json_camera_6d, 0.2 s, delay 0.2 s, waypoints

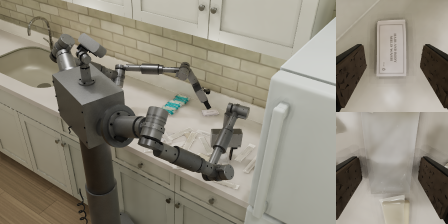R 283 227 1892, -1 83 56, 100 0 2, 58. L 230 -47 2194, 46 68 57, 17 56 -81, 55. Camera 1275, 0 -83 -56
{"right": {"position": [0.283, 0.227, 1.892], "rotation": [-0.013, -0.564, 0.826, 1.000, 0.000, 0.015], "gripper": 0.058}, "left": {"position": [0.230, -0.047, 2.194], "rotation": [0.869, -0.473, -0.143, 0.173, 0.563, -0.808], "gripper": 0.055}}

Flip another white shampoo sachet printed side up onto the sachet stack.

{"right": {"position": [0.285, 0.231, 1.896], "rotation": [-0.012, -0.566, 0.824, 1.000, -0.001, 0.014], "gripper": 0.059}, "left": {"position": [0.227, -0.043, 2.198], "rotation": [0.870, -0.474, -0.137, 0.178, 0.560, -0.809], "gripper": 0.054}}
